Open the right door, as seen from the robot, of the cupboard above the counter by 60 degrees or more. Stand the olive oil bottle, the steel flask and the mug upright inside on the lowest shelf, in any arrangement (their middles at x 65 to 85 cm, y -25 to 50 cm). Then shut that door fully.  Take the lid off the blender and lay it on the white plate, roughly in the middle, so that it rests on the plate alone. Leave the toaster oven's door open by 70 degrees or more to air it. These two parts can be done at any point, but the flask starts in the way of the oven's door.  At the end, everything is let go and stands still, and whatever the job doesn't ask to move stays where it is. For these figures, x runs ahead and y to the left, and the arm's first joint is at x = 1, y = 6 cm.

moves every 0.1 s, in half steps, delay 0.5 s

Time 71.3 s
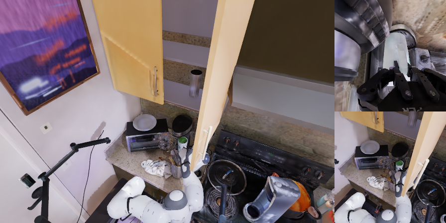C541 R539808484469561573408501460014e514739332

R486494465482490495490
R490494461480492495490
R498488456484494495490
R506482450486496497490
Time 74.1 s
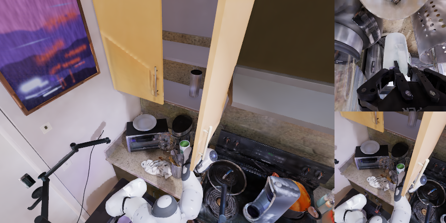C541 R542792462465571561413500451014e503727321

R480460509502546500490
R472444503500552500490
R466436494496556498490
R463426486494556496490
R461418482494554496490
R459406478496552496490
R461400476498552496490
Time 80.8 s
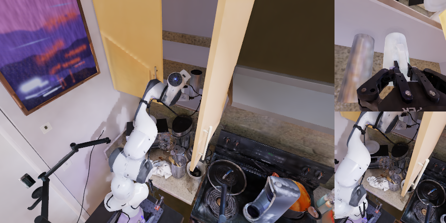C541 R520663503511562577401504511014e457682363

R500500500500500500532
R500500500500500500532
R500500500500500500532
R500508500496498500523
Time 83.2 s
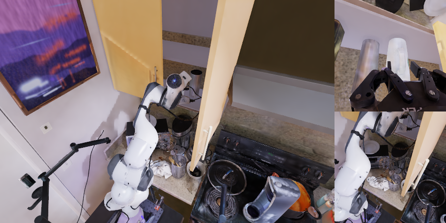C541 R520660490513563576401505513046e458683353

R464510412
R462514404
R466512420502502502500
R466512416
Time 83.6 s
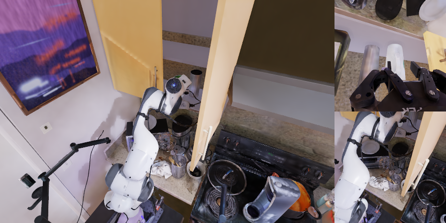C541 R518659478512564576401504513046e459685342

R464514414500502502500
R462516406
R467512422
R468512418500502502460
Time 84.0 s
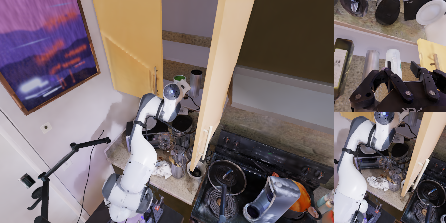C541 R515659466512564576401503513046e458688331

R468514414500504504460
R466514408500504504460
R469512425500504502467
R468512420500502502476
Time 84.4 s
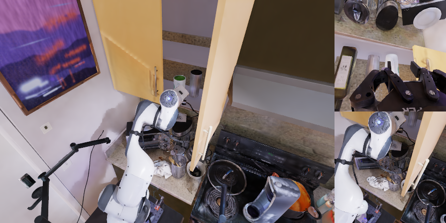C541 R512660452513565575401503514046e455692321

R468512418500502500485
R466514410500504500494e460542444
R469510425e464536452
R470512421
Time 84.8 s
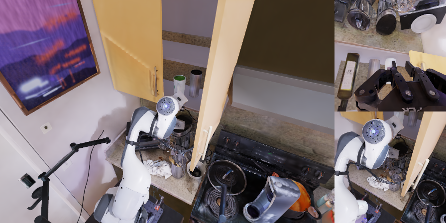C541 R509661442513566574401502515020e453696314

R470512419
R470514411502500502500
R473512429
R477512425
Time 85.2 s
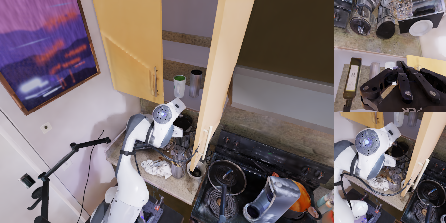C541 R507662430513566574401502516000e450701307

R479514423504496500500
R482516413504494498500
R485512431504494498500
R491514428506492496500
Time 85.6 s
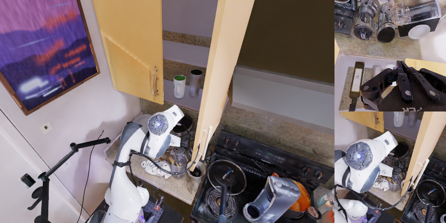C541 R504664417513567573402501517000e446706302

R497516424508490496500
R502520416510486496500
R501516436508488496500
R503516432510486496500
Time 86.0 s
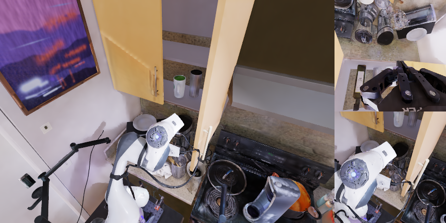C541 R502665406512566574401499517000e444712297

R505516430512484497500
R510516420514480497500
R505510438514482497500
R509508436516478497500
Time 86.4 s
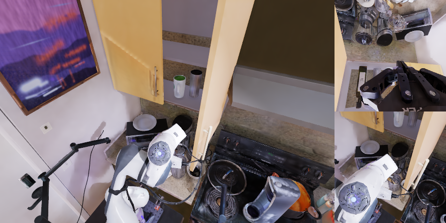C541 R503667394509564576401498514000e444718292

R511506434518476497500
R519506425520472497500
R513502441518476497500
R517502439520472497500e527532489
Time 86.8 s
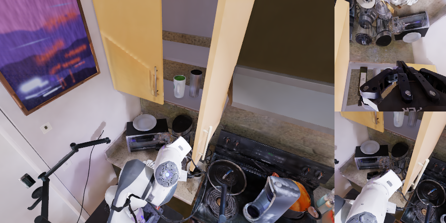C541 R506670383505561579400497509000e445725288

R521502437522470497500e528528493
R527504429524468497500
R519498443522474497500
R526500449522472499500
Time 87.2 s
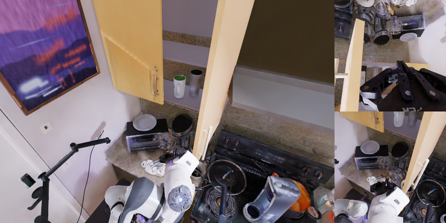C541 R509673372499556583400497501000e448731285

R534504455522470499500e542508506
R544506456522470499500e546502508
R558510465520472499500
R565512475518474497500
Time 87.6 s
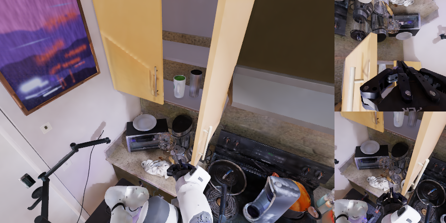C541 R515677363490549587400497490000e452736284

R571512485516476497500
R570508511514478497500e563478527
R569504533512482497500e557472529
R549494534508488496500
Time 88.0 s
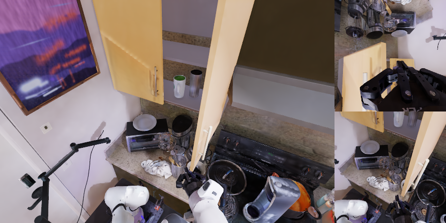C541 R522681355480542589402497480000e458740284

R532482547504492496500
R522472551504498494500
R520470555504500494500
R518470551504502494500
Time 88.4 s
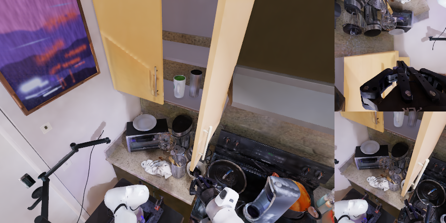C541 R534687354471536589405498470000e467741286

R514476547504502496500e492464510
R512478541506500496500e490468508
R508480534506500496500
R507478530506500496500
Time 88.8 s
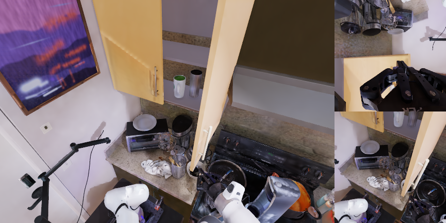C541 R540689361466535587406497465000e473740289

R505478528506502496500
R505476526508500496500
R505478526508500496500
R505478524508500496500
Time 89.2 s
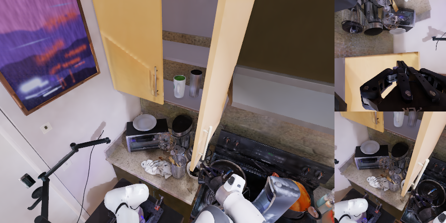C541 R542688367467536587406497465000e475737290

R503478520508500496500
R501476516508500496500
R499476512506500496500
R500476510506500496500
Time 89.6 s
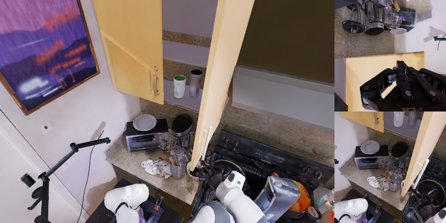C541 R543688370467536587406497466000e475736291

R500476510506500496500
R500482508506500496500
R500490504
R500496500
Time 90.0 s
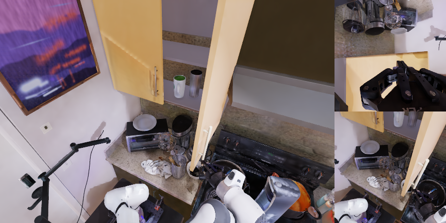C541 R544688371467536587406498466000e475736291

hold
hold
hold
hold
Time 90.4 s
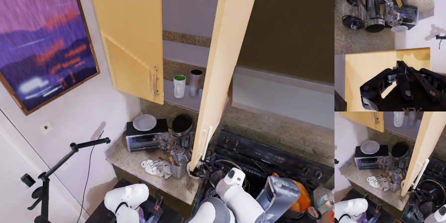C541 R544686373467534588406500465000e475735291

hold
hold
hold
hold
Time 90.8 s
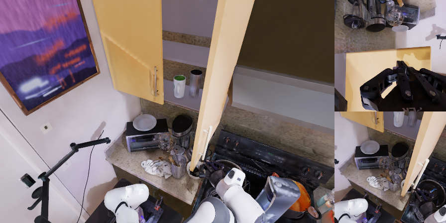C541 R544685372468534588406501466000e474734291

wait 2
R496500502
R492500504
R482500509
R473500513500502500500
R463500516
R455498520500504500500
R441498527500508502500
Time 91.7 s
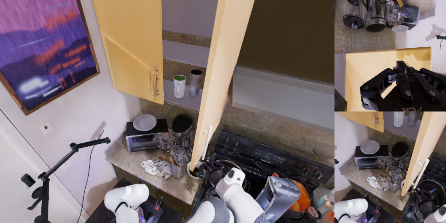C541 R544685373468534588406500466000e474734291

R426498537500508502500
R418498552502510502500
R415500564502510504500e425514473
R425500561502510504500e435512479
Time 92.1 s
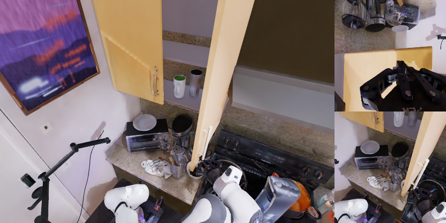C541 R541686375469534588406501466000e471734290

R435502569502510504500
R447502576500512504500
R452498586500512504500
R459498566500508504500
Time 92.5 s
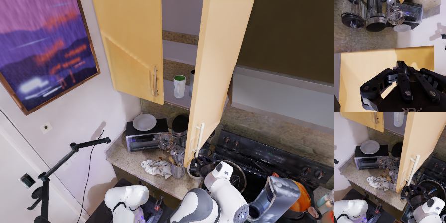C541 R534685381473535590404502471000e463733288

R459496570500508504500
R461494572500510504500
R458492580500514504500e468482503
R463494564500512502500e470482503
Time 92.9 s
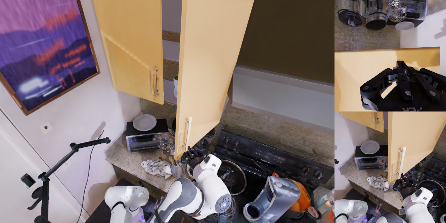C541 R527686392478535591403502476000e456733286

R465496570498514502500
R469496577498514502500
R468494587498516502500
R471494569498512502500
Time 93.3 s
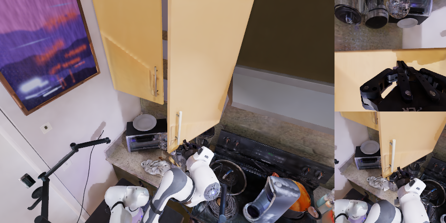C541 R522686404482533593402501481000e453732286

R473492575498512502500
R478492579498514502500
R480488587498516502500
R481488571498512502500
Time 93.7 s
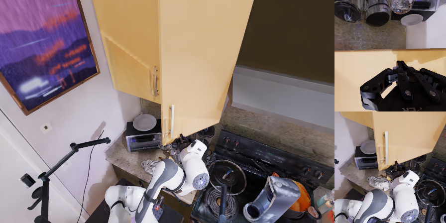C541 R519686414487533593401501486000e450729287

R484488577498512502500
R488486584498514502500
R490484592500516500500
R487482575500512500500
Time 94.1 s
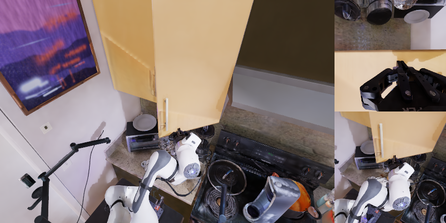C541 R517687426493533594400501492000e449724289

R490482584500510500500
R494480588500512502500
R498476596502512502500
R492476580502510502500
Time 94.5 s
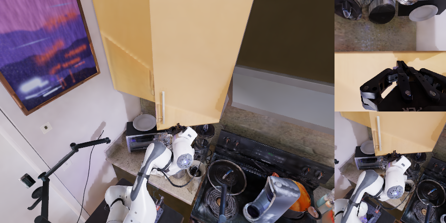C541 R517687437499534594400500499000e449718293

R496476584502510500500
R502474588502512500500
R506470590502514500500
R510468599502516500500
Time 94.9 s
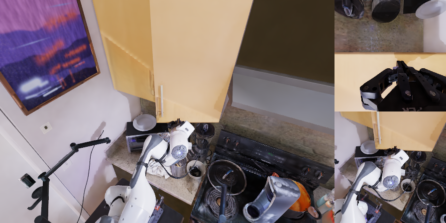C541 R518688448506535594400501507000e449710298

R515466605502516500500
R508464584502510500500
R507464574502506500500
R503462566
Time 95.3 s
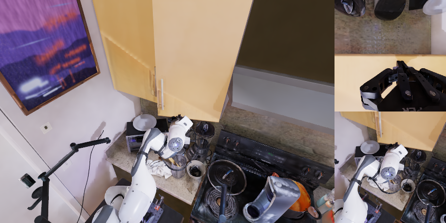C541 R521689459513535593401501514000e451702306

R497458556
R496458552
R490458540
R486458533
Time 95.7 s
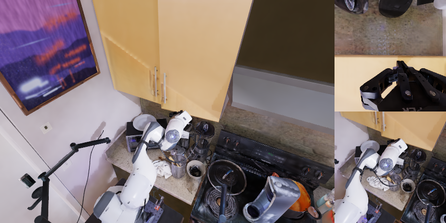C541 R525690470521535591402501522000e452695316

R486458533
R486458533
R481466511
R478474491504498500500
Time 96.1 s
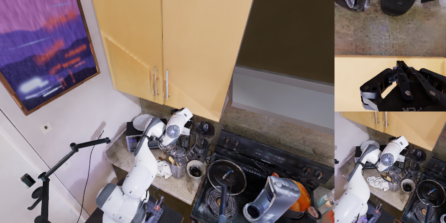C541 R527690475523536591403501524000e453691322

R489498475502504502540
R502520460500512502540
R504536452498516502540
R508544458498516500540
R511546468500514500540
R517548477500512500536
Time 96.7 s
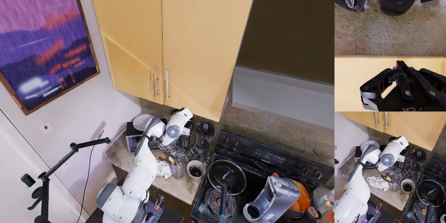C541 R528691475523536591403501524002e453691321

R505528488500508500527
R514528499500504498518
R524528507500502498509
R538536512
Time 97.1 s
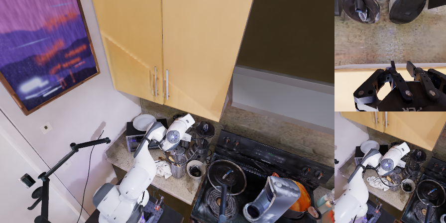C541 R535700468531538587406500533034e449691321

R523522517500498496500
R525522523502496494500
R527524527502494494500
R537532530502494494500
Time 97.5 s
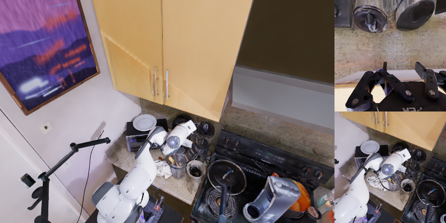C541 R540709464536540584408499540065e448691321

R525518529502494496500
R529516531502494496500
R533512534502492494500
R539514534504492494500
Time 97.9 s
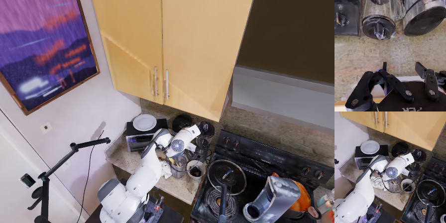C541 R549718463539541582410498543065e453690324

R535512534504492496500
R526504535504494496500
R520494535504494496500
R514488535504494496500
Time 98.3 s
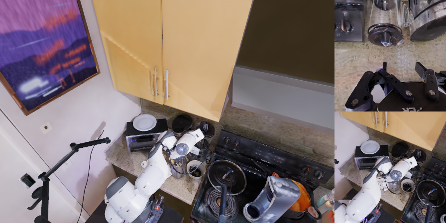C541 R556728463540542581410499544065e460691326

R510484535504492496500
R506480534506492496500
R502478534506492496500
R500478534506492496500
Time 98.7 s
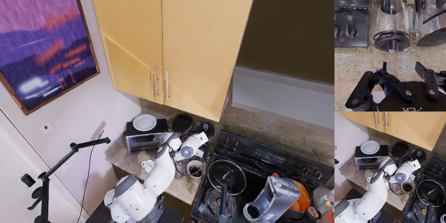C541 R563735464540543581411500545065e468692328

R498478534506492496500
R499476532506492496500
R495472532506492496500
R491468532506492498500
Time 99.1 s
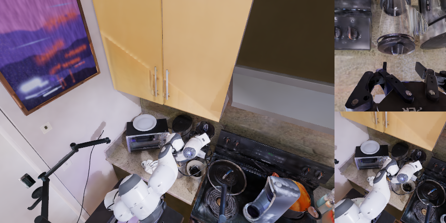C541 R567738464541543580411500545065e471693329

R488466534506492498500
R486464533506492498500
R486466533506492498500
R487466531506492498500
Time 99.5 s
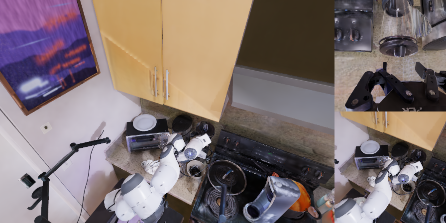C541 R569740464541543580411500545065e473694330

R487470527506492498500
R491480518504494500500
R494490508
R496496500
R496502498
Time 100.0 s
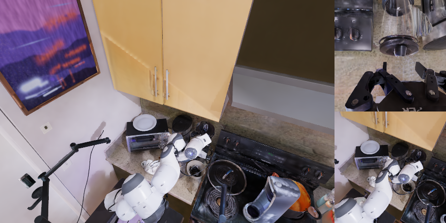C541 R569739465541543581411501545065e474694330

R498502498
hold
hold
hold
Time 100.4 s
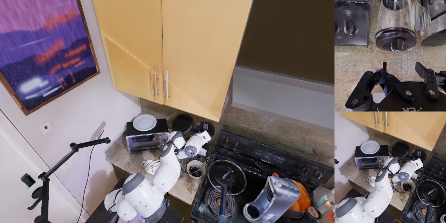C541 R568736469539541582410500543065e475694331

hold
hold
R506510510
R511518523
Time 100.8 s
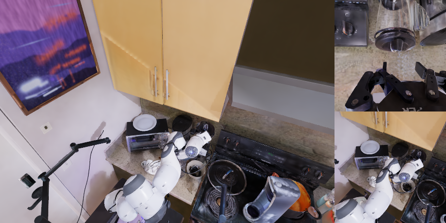C541 R568736468538541583409499542065e476695330

R522532545
R531538563
R530528553
R535526558500504494500
R541526558500506494500
R538518544500506494500
R538516546502506494500
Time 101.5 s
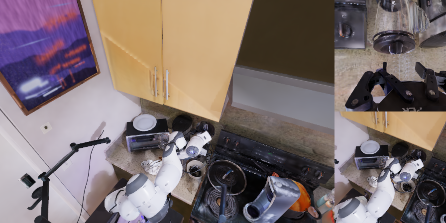C541 R569741473536542583409498540065e480696333

R538510546502506494500
R538504540502506494500
R534498536502506496500
R527488521504506496500
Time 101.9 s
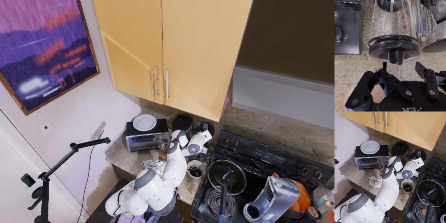C541 R571747481535542583408498540065e487698340

R522484509504506496500
R518484501504506496500
R516484497504506496500
R514484497504506496460
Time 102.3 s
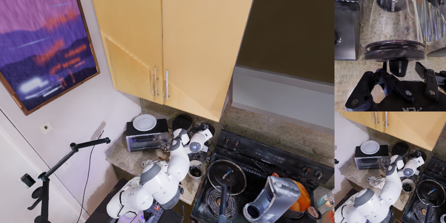C541 R575752487536543583408499540065e492700347

R510484498504504498460
R506488500502504498460
R504490500502502500460
R500494502502502500460
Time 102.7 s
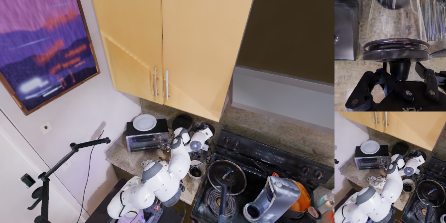C541 R576752490536543583408500540065e494700350

R500498500500500500466
R498498500500500500468
R498498500500500500468
R498498500500500500468
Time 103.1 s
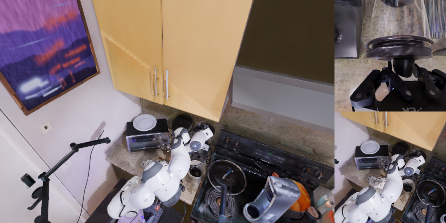C541 R578751489538541583409500542034e494700350

hold
hold
hold
hold
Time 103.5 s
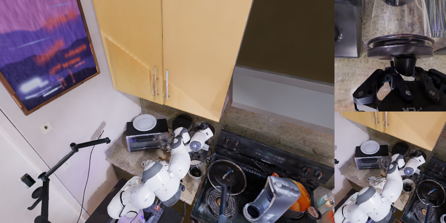C541 R578750489539541583409500542032e494700350

R498490500
R498482500
R498460500
R498444500
R496440498
R498444496
R498466492494500502490
R500486490494500504490
R498500490494502506490
R498508492496502506490
